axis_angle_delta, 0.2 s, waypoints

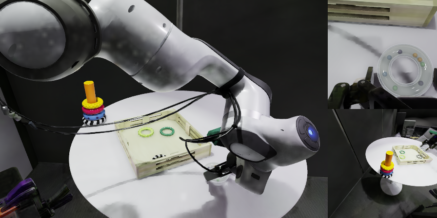R 657 -222 17, 13 59 -80, 97 -25 -3, 88. Camera 183 -484 522, 60 64 -47, 73 -68 0

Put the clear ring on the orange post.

position: 0.5 0.0 -0.9; rotation: -0.85 -0.47 -0.25 1.8
